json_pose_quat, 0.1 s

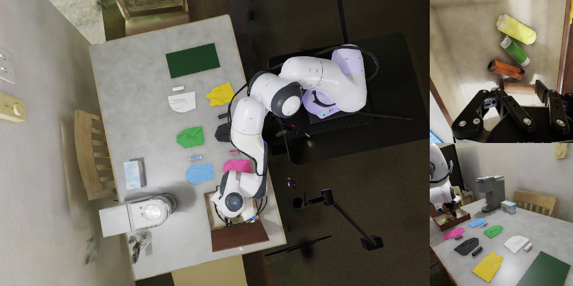R 563 430 24, 10 24 -97, 22 94 26, 59. Camera 574 223 1414, -2 -10 -99, -97 23 0
{"arm": {"position": [0.563, 0.430, 0.024], "rotation": [0.035, 0.115, 0.985, 0.126], "gripper": 0.059}}

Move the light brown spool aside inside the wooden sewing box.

{"arm": {"position": [0.565, 0.428, 0.024], "rotation": [0.031, 0.113, 0.986, 0.123], "gripper": 0.018}}
